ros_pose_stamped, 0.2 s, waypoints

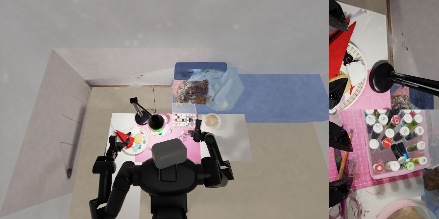R 318 -252 31, 31 -6 -95, -18 -98 0, 53. L 274 370 160, 69 -10 -71, -14 -99 0, 91. Camera 80 8 1394, 32 0 -95, -2 -100 -1
right_pose: {position: {x: 0.3182, y: -0.2518, z: 0.0313}, orientation: {x: 0.983, y: -0.090, z: 0.159, w: 0.015}}
right_gripper: {position: 0.0527}
left_pose: {position: {x: 0.2740, y: 0.3703, z: 0.1597}, orientation: {x: 0.923, y: -0.065, z: 0.378, w: 0.028}}
left_gripper: {position: 0.0911}

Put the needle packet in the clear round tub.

right_pose: {position: {x: 0.3190, y: -0.2515, z: 0.0275}, orientation: {x: 0.983, y: -0.103, z: 0.154, w: 0.016}}
right_gripper: {position: 0.0528}
left_pose: {position: {x: 0.2740, y: 0.3705, z: 0.1598}, orientation: {x: 0.923, y: -0.065, z: 0.378, w: 0.027}}
left_gripper: {position: 0.0906}
